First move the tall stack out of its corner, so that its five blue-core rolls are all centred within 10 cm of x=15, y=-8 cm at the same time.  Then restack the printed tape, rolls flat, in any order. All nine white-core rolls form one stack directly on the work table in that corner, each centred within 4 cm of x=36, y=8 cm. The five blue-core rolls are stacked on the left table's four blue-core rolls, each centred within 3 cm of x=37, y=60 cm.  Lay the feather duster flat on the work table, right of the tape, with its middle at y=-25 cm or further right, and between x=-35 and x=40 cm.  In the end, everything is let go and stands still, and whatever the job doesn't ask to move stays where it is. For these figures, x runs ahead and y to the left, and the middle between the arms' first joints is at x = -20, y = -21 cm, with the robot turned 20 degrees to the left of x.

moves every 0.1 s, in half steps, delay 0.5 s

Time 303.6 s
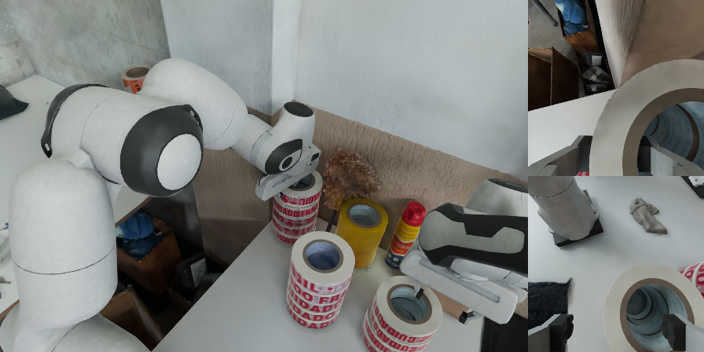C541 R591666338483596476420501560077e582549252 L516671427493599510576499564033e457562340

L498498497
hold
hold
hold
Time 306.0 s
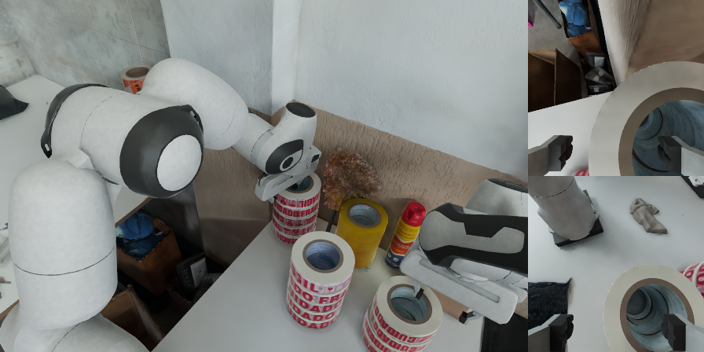C541 R591666338483596476420501560077e582549252 L515672426491599509576501565075e457562339

L501422497
L498390489
L490390450
L485400411
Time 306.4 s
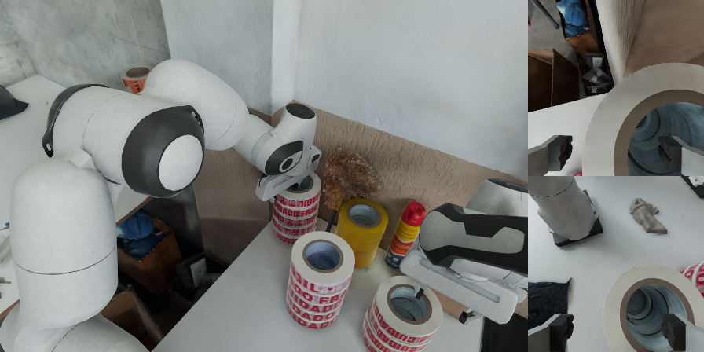C541 R591666338483596476420501560077e582549252 L515672427492599511576500565075e457562339

L480420360494502501500
L473434322494500501500
L478452297494500501500
L487464287
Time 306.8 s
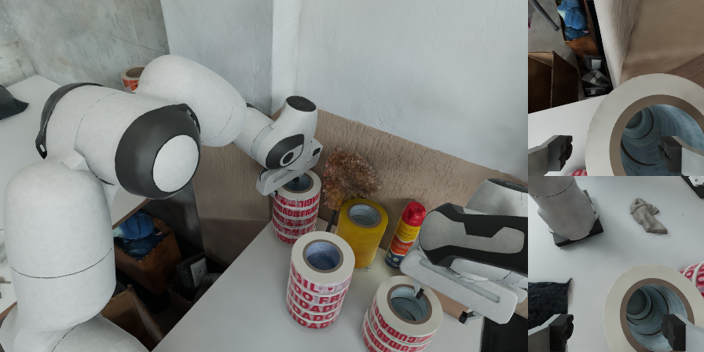C541 R591666338483596476420501560077e582549252 L515661426492599513576498565075e454558334

L504484289
L519500294
L527514307
L532520319
